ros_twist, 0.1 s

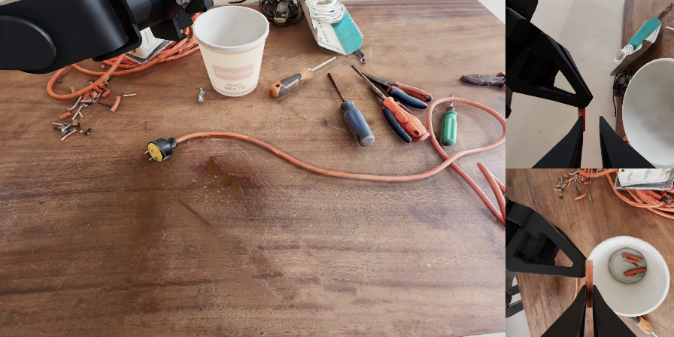R 623 67 215, -25 48 -84, 88 -25 -40, 6. L 613 97 199, 78 -62 -6, -20 -16 -97, 16. Base. Camera 219 26 340, 50 -1 -87, 0 -100 0

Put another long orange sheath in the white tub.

right_twist: {linear: {x: 0.006, y: -0.003, z: -0.002}, angular: {x: 0.00, y: 0.00, z: 0.00}}
right_gripper: {position: 0.000}
left_twist: {linear: {x: -0.007, y: 0.011, z: -0.001}, angular: {x: 0.00, y: 0.00, z: 0.00}}
left_gripper: {position: 0.018}
cmd_vel: {linear: {x: 0.000, y: 0.000}, angular: {z: 0.00}}
